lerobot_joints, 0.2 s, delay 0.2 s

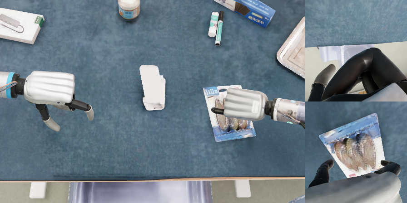R joints 46 -90 -35 -36 -106 84 -8, 372 -261 39, 30 -7 -95, 18 98 -2, 97, tips 15 75 134, 9 155 141, -6 83 88, -24 75 84, -40 78 72. L joints -52 -84 18 -36 130 101 -54, 274 171 163, -43 -35 -83, 23 -93 28, 75, tips -17 80 132, -8 141 145, 6 79 94, 21 77 75, 36 81 62. Camera -1 1 870, 43 -3 -90, 2 -100 4
{"right_j1.pos": 46.4, "right_j2.pos": -90.2, "right_j3.pos": -35.2, "right_j4.pos": -36.1, "right_j5.pos": -106.2, "right_j6.pos": 83.8, "right_j7.pos": -7.9, "right_grip.pos": 92, "right_thumb_x.pos": 14.8, "right_thumb_y.pos": 74.9, "right_thumb_z.pos": 133.7, "right_index_x.pos": 8.7, "right_index_y.pos": 154.7, "right_index_z.pos": 140.6, "right_middle_x.pos": -5.5, "right_middle_y.pos": 83.4, "right_middle_z.pos": 88.1, "right_ring_x.pos": -24.3, "right_ring_y.pos": 75.3, "right_ring_z.pos": 83.6, "right_little_x.pos": -40.0, "right_little_y.pos": 77.6, "right_little_z.pos": 71.9, "left_j1.pos": -52.3, "left_j2.pos": -83.7, "left_j3.pos": 17.9, "left_j4.pos": -35.6, "left_j5.pos": 129.6, "left_j6.pos": 101.5, "left_j7.pos": -54.4, "left_grip.pos": 72, "left_thumb_x.pos": -16.6, "left_thumb_y.pos": 80.0, "left_thumb_z.pos": 131.7, "left_index_x.pos": -8.0, "left_index_y.pos": 141.2, "left_index_z.pos": 144.5, "left_middle_x.pos": 5.7, "left_middle_y.pos": 78.7, "left_middle_z.pos": 93.9, "left_ring_x.pos": 21.2, "left_ring_y.pos": 76.7, "left_ring_z.pos": 75.4, "left_little_x.pos": 35.6, "left_little_y.pos": 81.0, "left_little_z.pos": 61.8}

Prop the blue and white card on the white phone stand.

{"right_j1.pos": 45.7, "right_j2.pos": -91.7, "right_j3.pos": -35.2, "right_j4.pos": -34.7, "right_j5.pos": -106.1, "right_j6.pos": 82.8, "right_j7.pos": -7.6, "right_grip.pos": 99, "right_thumb_x.pos": 14.8, "right_thumb_y.pos": 75.6, "right_thumb_z.pos": 133.3, "right_index_x.pos": 8.7, "right_index_y.pos": 154.7, "right_index_z.pos": 140.7, "right_middle_x.pos": -5.5, "right_middle_y.pos": 83.4, "right_middle_z.pos": 88.1, "right_ring_x.pos": -24.3, "right_ring_y.pos": 75.3, "right_ring_z.pos": 83.6, "right_little_x.pos": -40.0, "right_little_y.pos": 77.6, "right_little_z.pos": 71.9, "left_j1.pos": -52.3, "left_j2.pos": -83.7, "left_j3.pos": 17.9, "left_j4.pos": -35.6, "left_j5.pos": 129.6, "left_j6.pos": 101.5, "left_j7.pos": -54.4, "left_grip.pos": 77, "left_thumb_x.pos": -16.6, "left_thumb_y.pos": 80.6, "left_thumb_z.pos": 131.3, "left_index_x.pos": -7.9, "left_index_y.pos": 140.4, "left_index_z.pos": 144.6, "left_middle_x.pos": 5.7, "left_middle_y.pos": 78.7, "left_middle_z.pos": 93.9, "left_ring_x.pos": 21.2, "left_ring_y.pos": 76.7, "left_ring_z.pos": 75.4, "left_little_x.pos": 35.6, "left_little_y.pos": 81.0, "left_little_z.pos": 61.8}
